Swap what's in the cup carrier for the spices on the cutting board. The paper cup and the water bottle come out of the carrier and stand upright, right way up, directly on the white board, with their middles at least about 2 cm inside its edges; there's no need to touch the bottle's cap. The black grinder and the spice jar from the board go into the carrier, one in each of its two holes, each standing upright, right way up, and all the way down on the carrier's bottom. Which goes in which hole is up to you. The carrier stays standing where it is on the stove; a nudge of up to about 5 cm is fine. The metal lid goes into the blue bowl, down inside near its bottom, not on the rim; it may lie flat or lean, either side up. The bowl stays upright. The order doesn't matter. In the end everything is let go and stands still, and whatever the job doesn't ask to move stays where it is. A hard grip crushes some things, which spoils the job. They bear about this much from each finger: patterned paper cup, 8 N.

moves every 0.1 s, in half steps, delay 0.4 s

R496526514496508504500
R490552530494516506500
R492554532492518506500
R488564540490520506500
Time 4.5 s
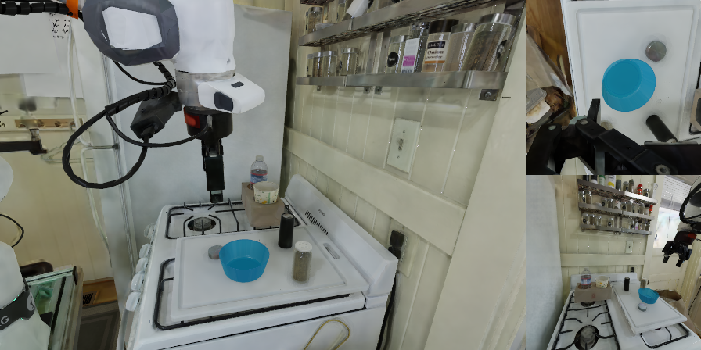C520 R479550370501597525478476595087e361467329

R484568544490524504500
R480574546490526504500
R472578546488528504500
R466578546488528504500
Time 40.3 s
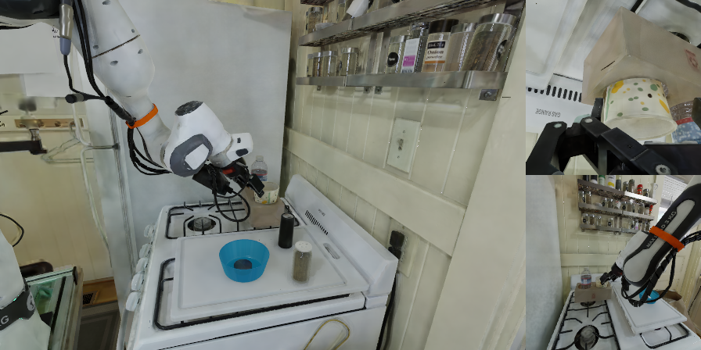C520 R496585451545578544431499573081e406470364

R534516528
R532516528
R532516528
R532518526
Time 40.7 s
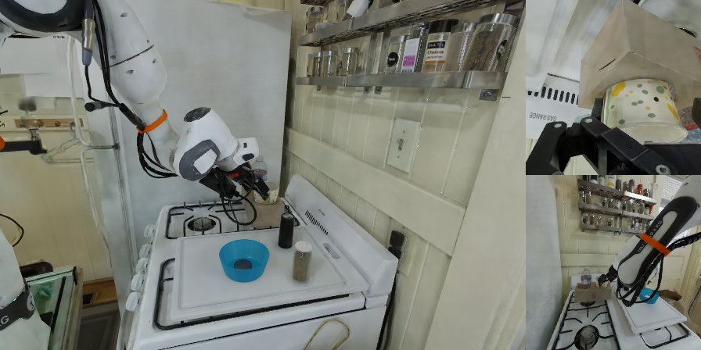C520 R500589455545578544431499573081e410473368

R532518526
R528516522
R524512518
R520510514
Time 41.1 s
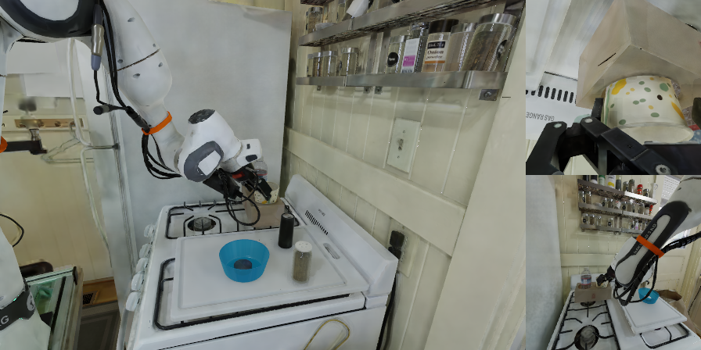C520 R502590457545578544431499573081e412474370

R518508512
R518508512
R518508512
R516508512
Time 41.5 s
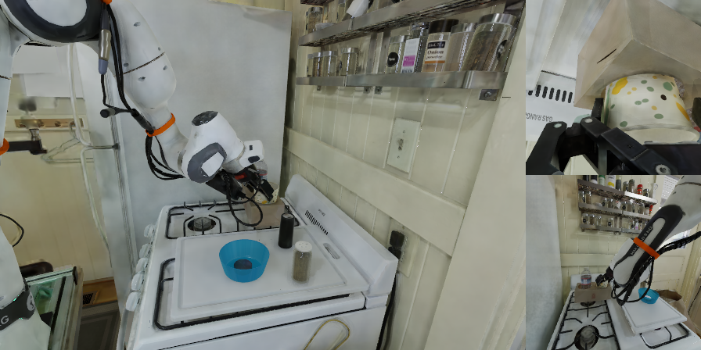C520 R504591458545578544431498573081e413475371

R510508508
R506504504
hold
hold
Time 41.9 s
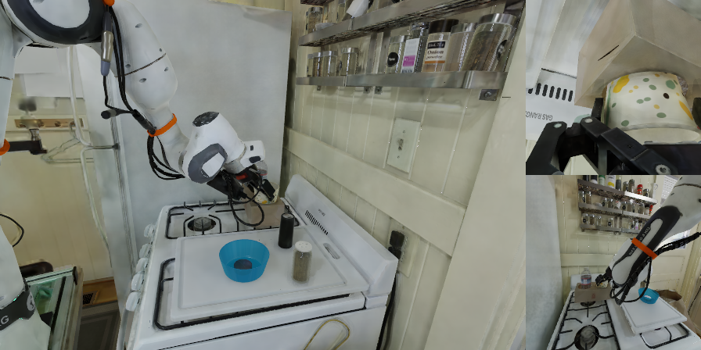C520 R505591459546577544431499573081e414476372

R498496498
R498496498
R496498498
R496498498
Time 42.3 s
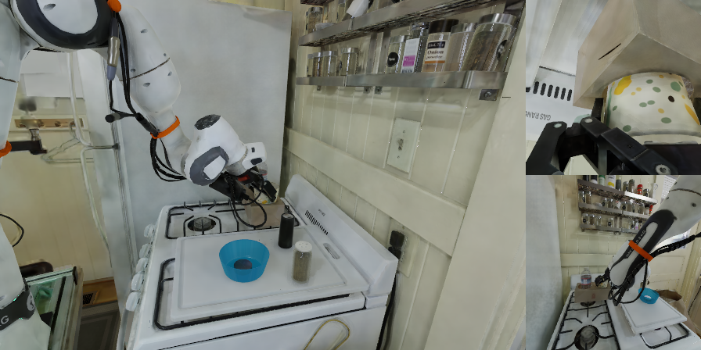C520 R506592460546577544431500572081e415477373

R496498498
R498498498
R498498498
R498498498
R498498498
R498498498
R498498498
R498498498
R498498498
R496500498
R496500496
R496502496
R496502496
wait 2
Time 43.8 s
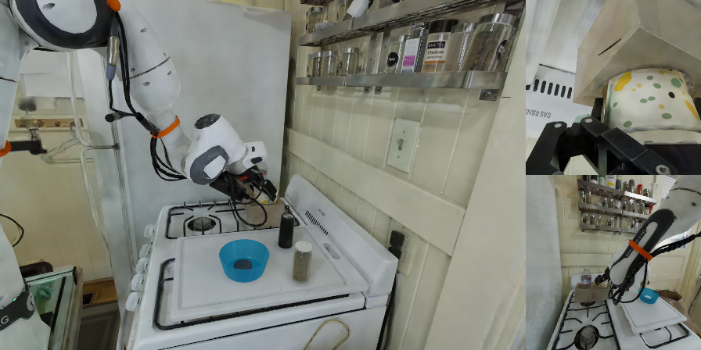C520 R506592460547577544431500572081e415477373

hold
hold
hold
hold
R500484502
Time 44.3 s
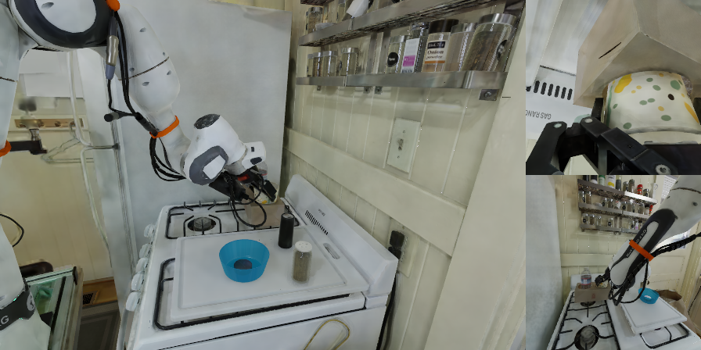C520 R506592460546577544431500572081e415477373

R502470502
R500450500
R500438500
R498414498
R498394498
R498388498
R498388498
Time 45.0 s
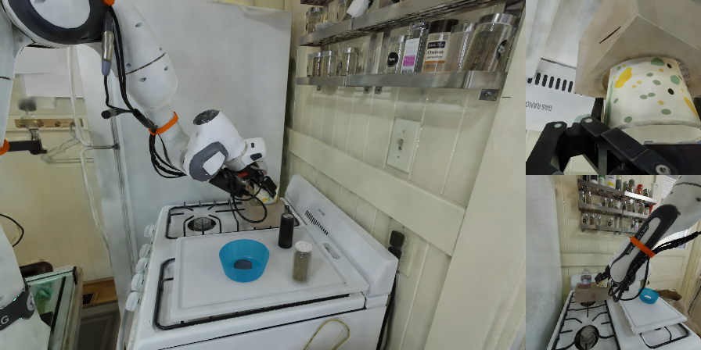C520 R506587460547576545431500572081e413475371

R500424500
R500460502
R502490504
R504506504
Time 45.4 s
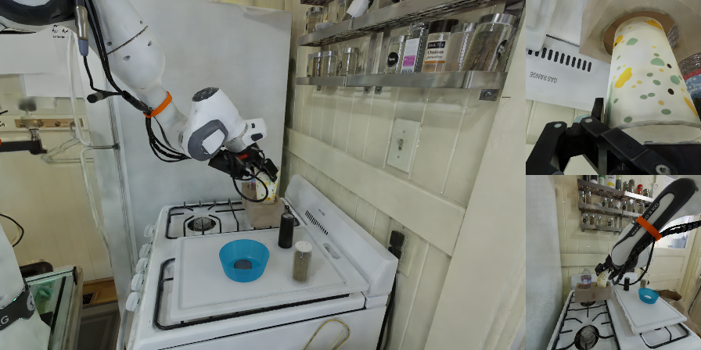C520 R506573460547576545431500572081e406471366

R506510506
R506508506
R506508506
R508504508
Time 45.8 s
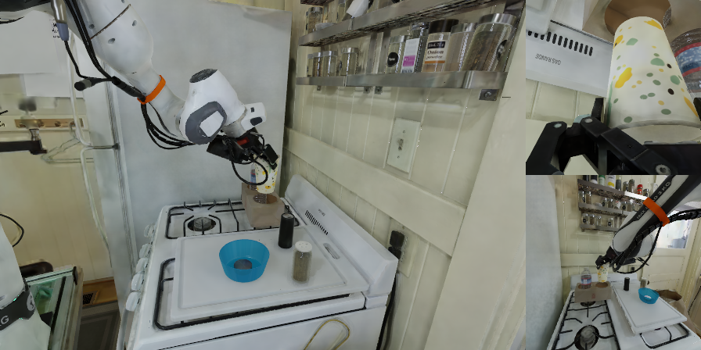C520 R505564459547576545431500572081e401468361

R508502508
R508500508
R506500506
R502500502
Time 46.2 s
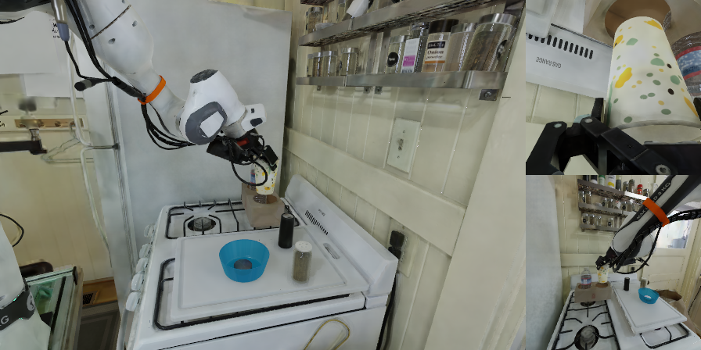C520 R505565459546577544431500572081e402468362

hold
hold
hold
R498490476500504500500
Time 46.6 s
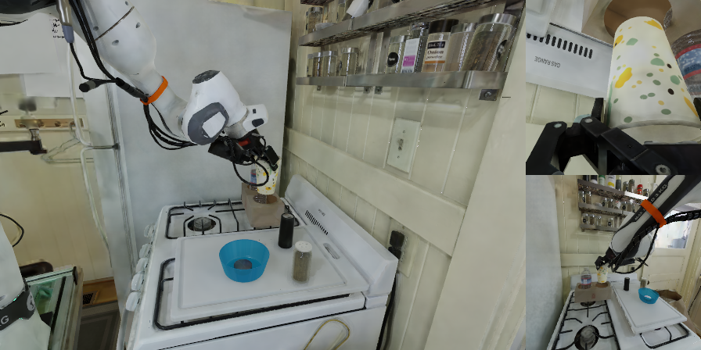C520 R506566460546577544431500572081e403469362

R496482456
R491478428500508500500
R483476404498510500500
R477478396498510500500
R471490388498510500500
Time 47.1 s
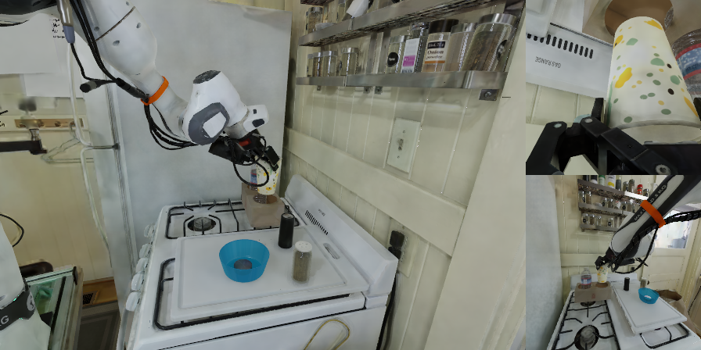C520 R507566459547577544432500573081e402469362

R465502386498510500500
R463510390498510498500
R461522394500510498500
R461530398500510496500
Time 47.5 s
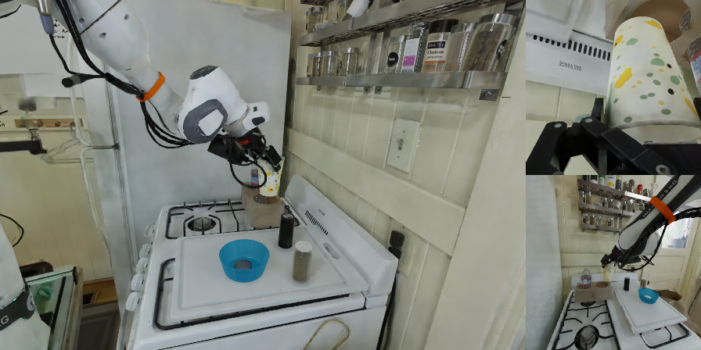C520 R508563449549577542436499577081e399467358

R463536406502508494500
R463544412502508494500
R465552418502508494500
R465552424500508494500
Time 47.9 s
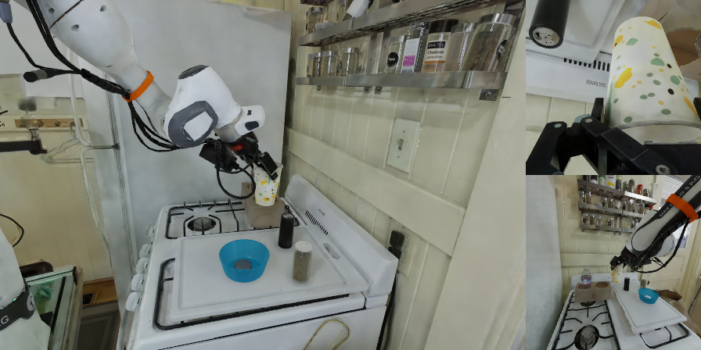C520 R505566435550578538440499580081e394465352

R472554440500506494500
R480550456502504494500
R486546472502502494500
R490542482502500494500
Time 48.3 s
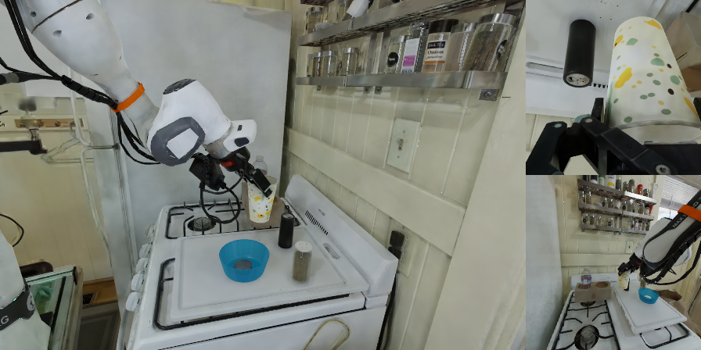C520 R501574424551578535445499583081e392464350

R494536486
R496530488
R496524490
R496520492
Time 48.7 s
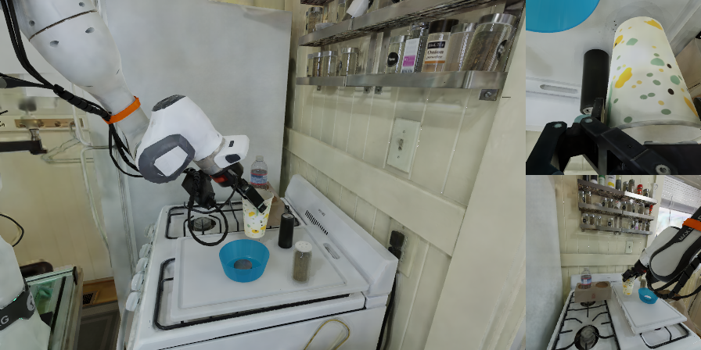C520 R499581417552578533447499585081e394465350

R496518494
R496518494
R496516494
R496510494
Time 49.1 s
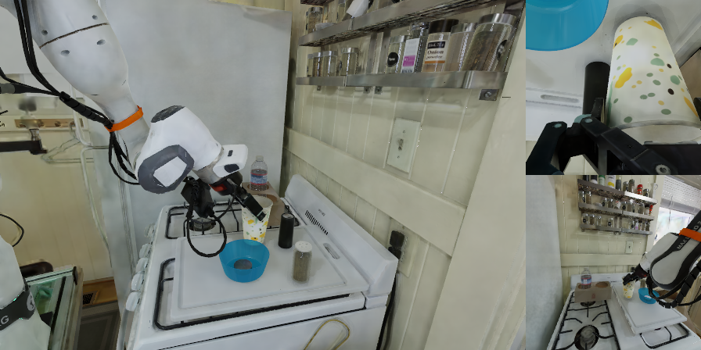C520 R499586417553578533447500585081e397466353

R496506494
R496502494
R496498494
R496498494
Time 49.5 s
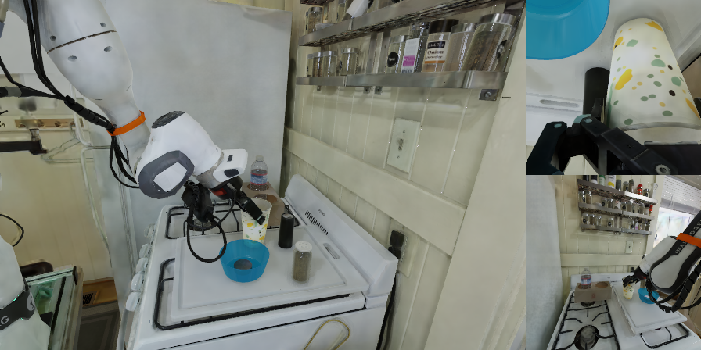C520 R499589416553578533447500585081e400466354

R496498494
R496500494
R496500494
R496500498
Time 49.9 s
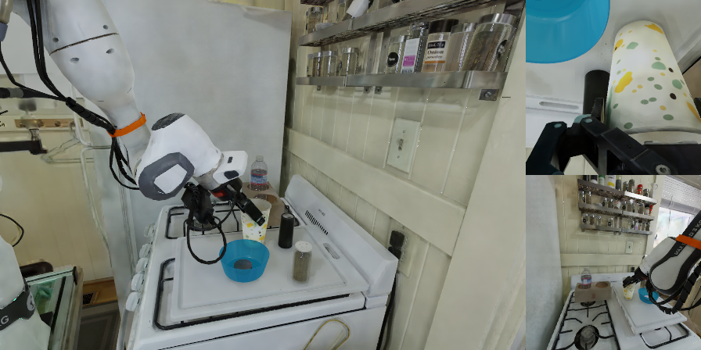C520 R499589417553578533447500585081e400467355

hold
hold
hold
hold
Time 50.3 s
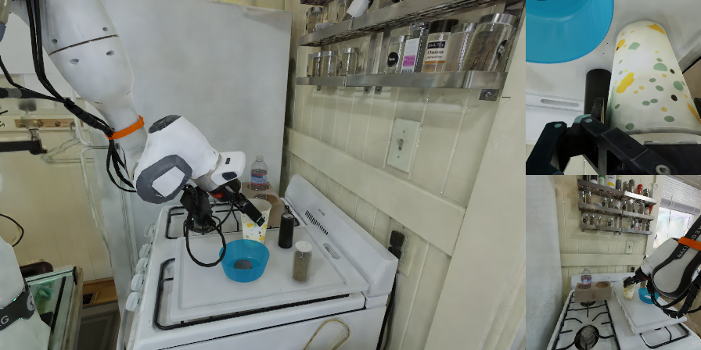C520 R498589416554577534447500585081e401467355

R500498502500500500505
R500498500500500500505
hold
hold
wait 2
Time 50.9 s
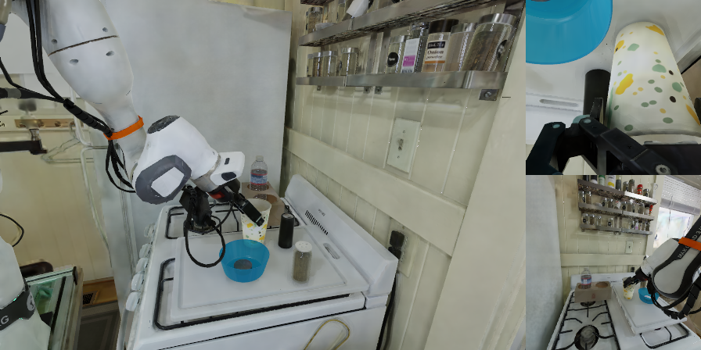C520 R498589416554577534446500584085e401467355

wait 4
R478484486
R456470472
R456472472
R438458458498506510500
R424448447496510520500
R442438448494514524500
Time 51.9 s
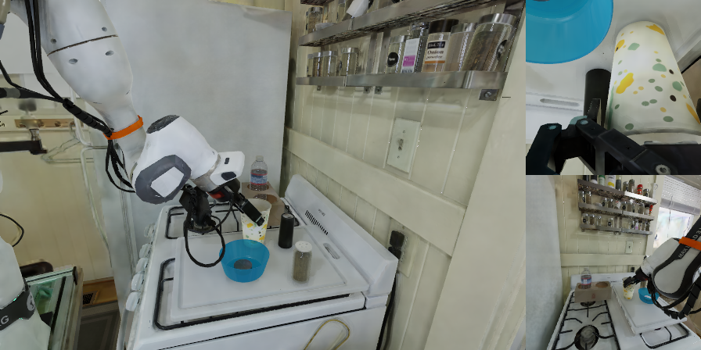C520 R498588415554576534446500584086e399466354

R462428454496516524500
R504436474496520526500
R540450492496522528500
R556466506496520526500
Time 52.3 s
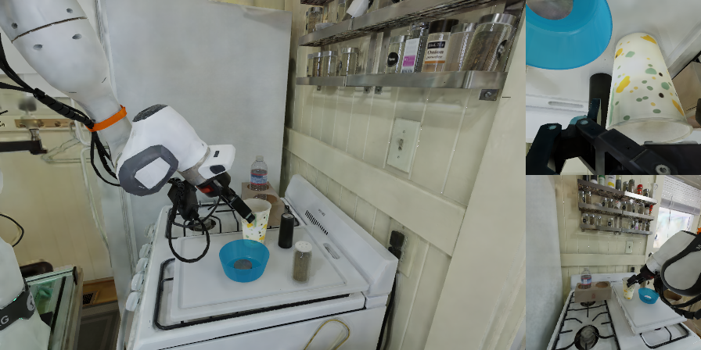C520 R491584411552579532449499586086e389464347

R574478521494520526500
R584488529492520528500
R590496535492520530500
R600502539490520530500
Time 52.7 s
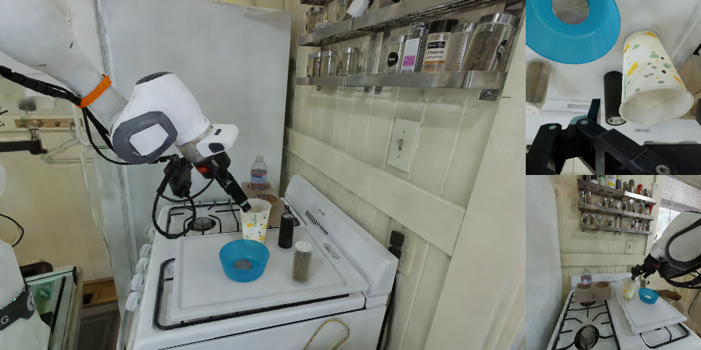C520 R491573406546585526457495590086e377464340

R606510541488520530500
R600514539488518526500
R586536537486516524479
R570552533486516524479
